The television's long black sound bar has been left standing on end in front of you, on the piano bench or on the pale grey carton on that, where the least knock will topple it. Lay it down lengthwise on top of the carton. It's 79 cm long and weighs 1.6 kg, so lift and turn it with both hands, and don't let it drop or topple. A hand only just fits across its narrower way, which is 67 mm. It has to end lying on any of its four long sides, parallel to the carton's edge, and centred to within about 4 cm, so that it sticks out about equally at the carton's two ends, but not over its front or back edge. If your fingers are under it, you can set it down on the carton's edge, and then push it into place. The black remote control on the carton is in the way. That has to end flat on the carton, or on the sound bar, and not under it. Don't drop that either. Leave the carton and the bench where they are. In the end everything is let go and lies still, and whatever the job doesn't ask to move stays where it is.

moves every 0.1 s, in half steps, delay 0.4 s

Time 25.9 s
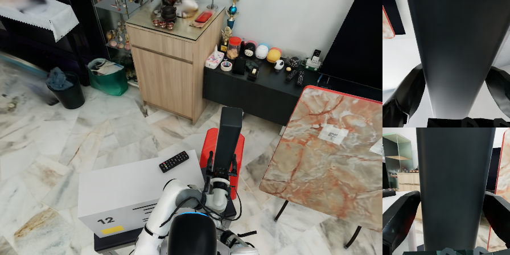C551 R532745375514472595599499485076e545735299 L532691372515491599401502515075e492667321

L502496500
R500500500500500500460 L502496500502500500460
R500500500500500500460 L502496500502500500460
R500500500500498500460 L500496500502500500460
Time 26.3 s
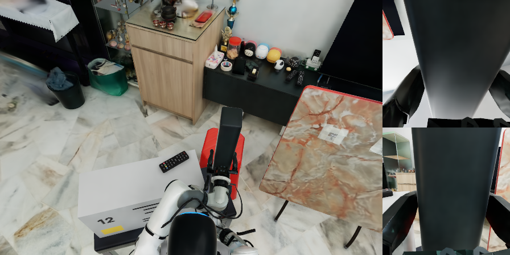C551 R532745376515472595599500484076e543735301 L532691373514491599401502514075e493667321

R500500500500498500460 L500496500502500500460
R498500500500498500460 L500496500500500500460
hold
hold
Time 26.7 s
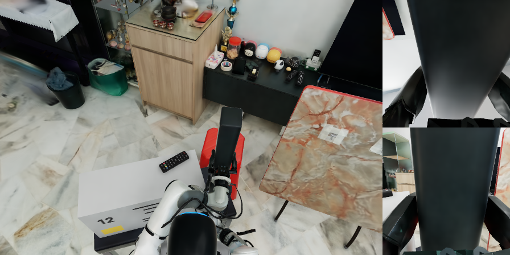C551 R533745376515472595599500484066e543735301 L532691373515491598401502515066e493667321

hold
hold
R500492500 L500490500
R500484500 L500482500
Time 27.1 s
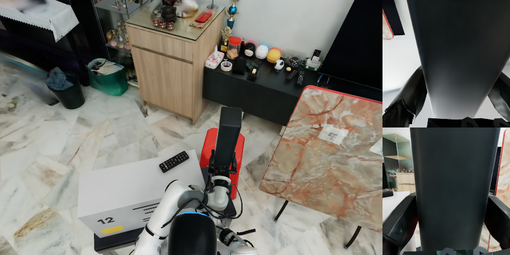C551 R532745376515472595599500485066e543735300 L532691373514491599401502515066e493667321

R496472504500500498490 L494472504502498498490
R495462510502498496490 L489460511504496496490
R493454520503494490490 L475452521503494490490
R489452529503490486490 L463450530503490486490
